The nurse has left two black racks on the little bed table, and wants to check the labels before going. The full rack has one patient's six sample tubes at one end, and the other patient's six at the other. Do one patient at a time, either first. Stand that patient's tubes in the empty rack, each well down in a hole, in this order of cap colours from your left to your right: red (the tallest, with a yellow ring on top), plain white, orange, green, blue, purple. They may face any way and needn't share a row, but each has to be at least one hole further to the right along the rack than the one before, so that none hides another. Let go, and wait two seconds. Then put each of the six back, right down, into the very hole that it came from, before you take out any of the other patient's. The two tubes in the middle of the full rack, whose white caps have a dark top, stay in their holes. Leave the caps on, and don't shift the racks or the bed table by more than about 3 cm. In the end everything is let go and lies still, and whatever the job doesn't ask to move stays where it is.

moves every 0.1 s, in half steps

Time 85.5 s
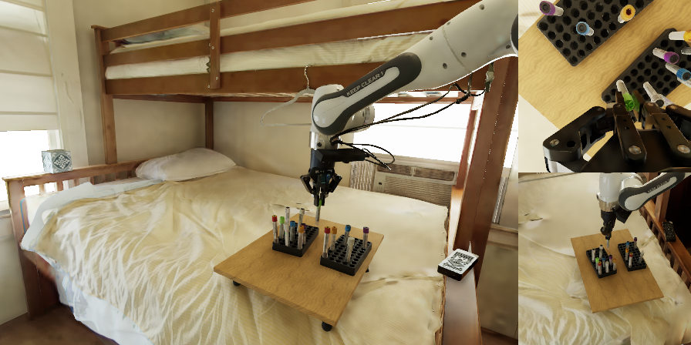C513 R550572459500600500404500473015e618469366

R481544526
R488520514
R492506509
R495498506
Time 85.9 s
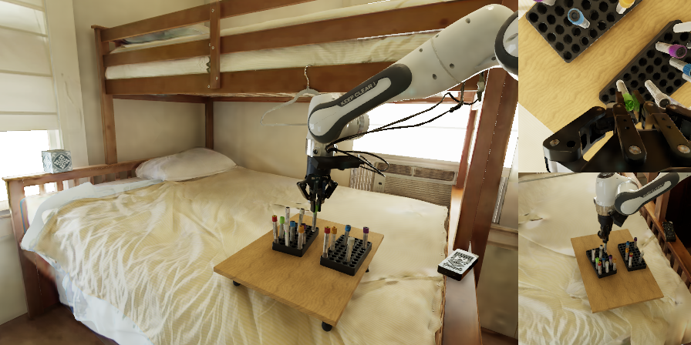C513 R549576461500600500404500473015e617473369

R496498505
R497500503
hold
hold
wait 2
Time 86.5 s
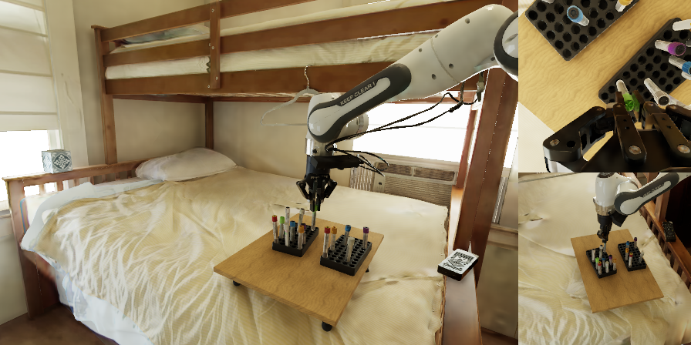C513 R549576462500600500404500473015e616473369

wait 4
R500498500
R500498503
R500500503
R499504502
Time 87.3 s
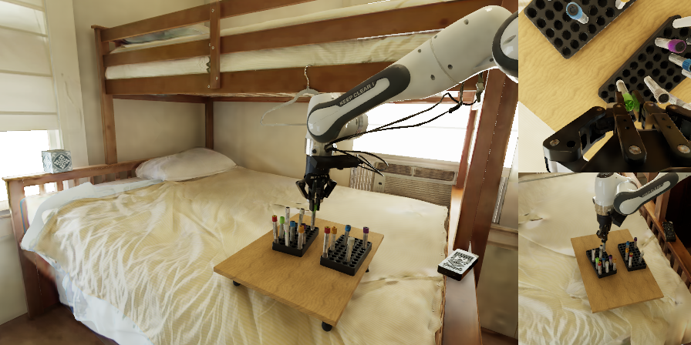C513 R548576463499600500404500473015e616473370

R500508500
R500512500
R500518500
R499522502
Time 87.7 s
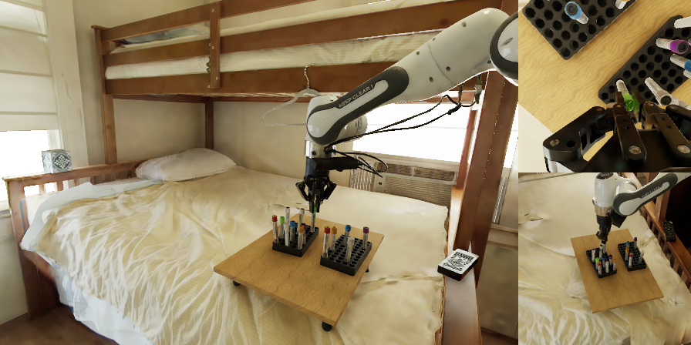C513 R548577462500600500404500473015e616474370

R499524502
R497526503
R497522503
R497518503
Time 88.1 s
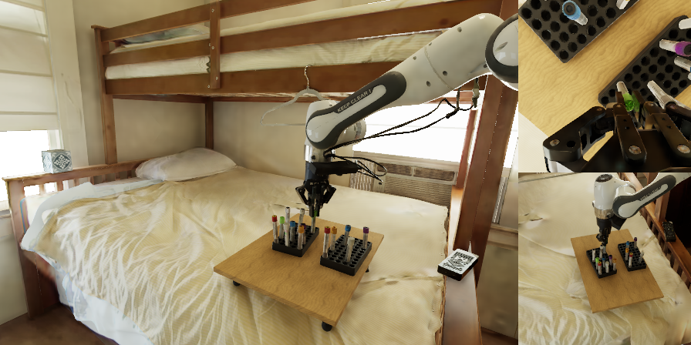C513 R548581462500600498404500473015e615475371

R499510504
R500506503
R500502503
hold
hold
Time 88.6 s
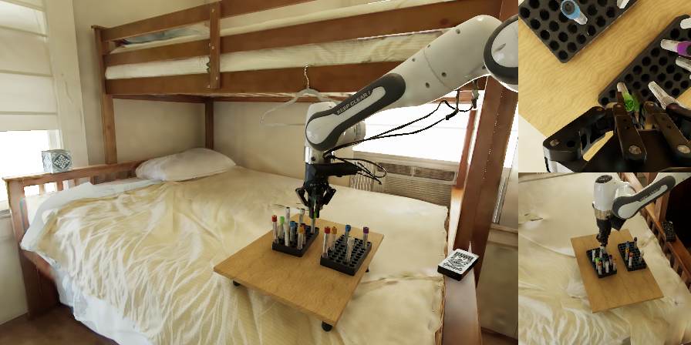C513 R548582462500600498404500473015e615476372

R499500502503498500519
R500502500503498500519
R500502500503498500519
R501502498503500500510
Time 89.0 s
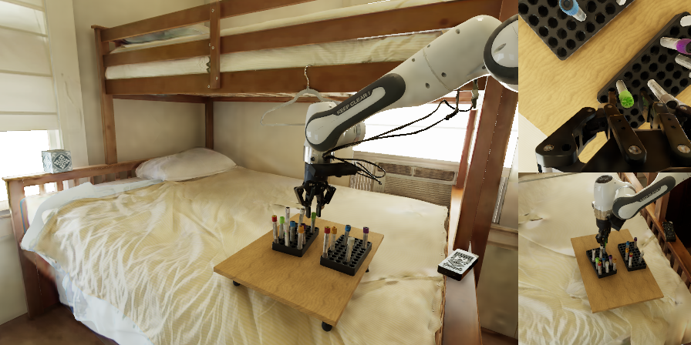C513 R548582463500600500404500473034e615476372

R505484497
R507464495
R508436494
R511412491
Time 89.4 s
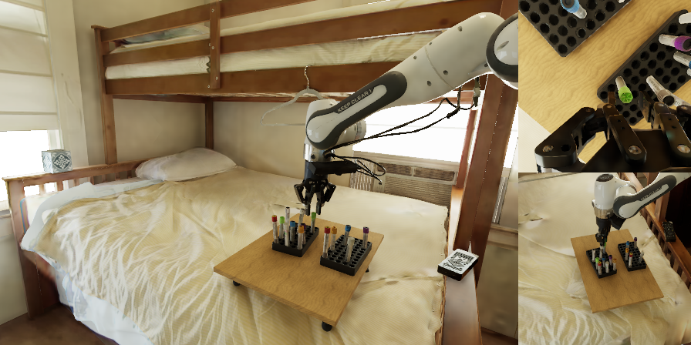C513 R548580463499600501404500473034e615475371

R542418465496500499500
R575430443494500500500
R613462415490500502500
R640486393489500504500
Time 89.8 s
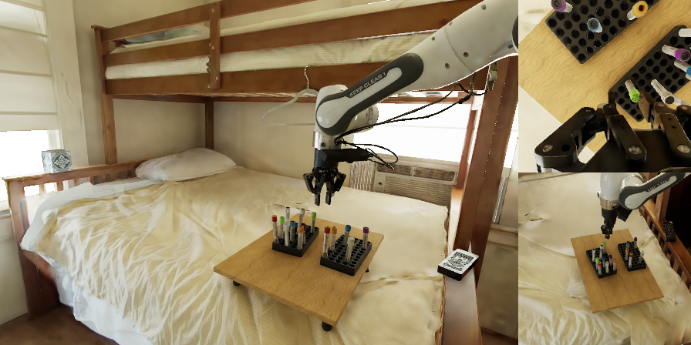C513 R557571459500600501404500473034e621468364

R644498386490500505500
R635504386494500508500
R612502398496500507500
R592500410496500507500
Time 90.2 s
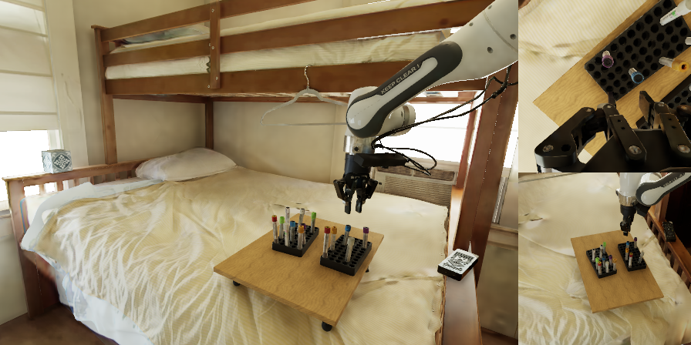C513 R576572447499600497404498473034e629459352

R564496431499498507500
R544494448500498506500
R523492467
R509492476
